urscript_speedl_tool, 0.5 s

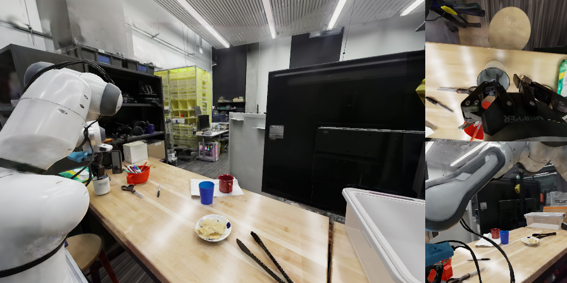R -654 408 838, 1 100 -2, -84 2 54, 44. Camera 481, 0 22 98, 100 0 0

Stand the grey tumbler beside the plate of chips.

speedl(in_tool([0.000, 0.000, 0.000, 0.00, 0.01, -0.01]), a=5)
rq_move(254)
